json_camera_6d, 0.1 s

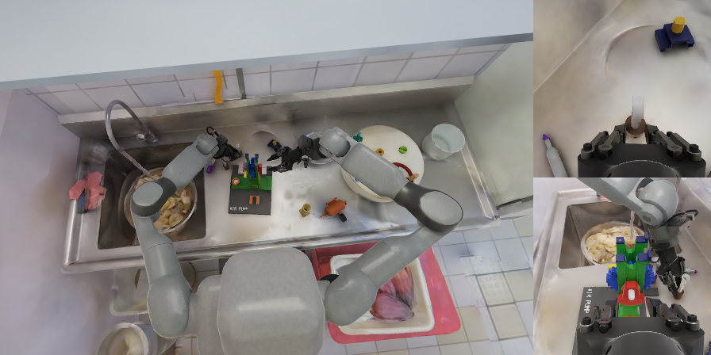R 9 -50 1100, -70 22 68, 4 -94 34, 42. L -138 -123 1388, 41 -1 91, 63 73 -27, 27. Camera 1285, -2 -34 -94
{"right": {"position": [0.009, -0.050, 1.100], "rotation": [-0.712, -0.264, -0.651, 0.037, -0.939, 0.341], "gripper": 0.042}, "left": {"position": [-0.138, -0.123, 1.388], "rotation": [0.661, -0.687, -0.302, 0.631, 0.727, -0.271], "gripper": 0.027}}

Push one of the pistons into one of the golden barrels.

{"right": {"position": [0.010, -0.050, 1.100], "rotation": [-0.713, -0.264, -0.650, 0.038, -0.940, 0.340], "gripper": 0.044}, "left": {"position": [-0.138, -0.123, 1.388], "rotation": [0.661, -0.686, -0.303, 0.630, 0.727, -0.272], "gripper": 0.000}}
